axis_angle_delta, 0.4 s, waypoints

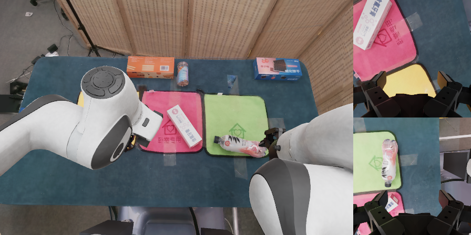R 335 -257 302, 1 1 -100, -100 4 -1, 85. L 411 111 228, 2 1 -100, -93 36 -2, 85. Camera 245 -22 833, 35 2 -94, 8 -100 1

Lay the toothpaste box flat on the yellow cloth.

left position: 8.7 -13.2 -10.9; rotation: -0.03 0.07 -1.00 24.2
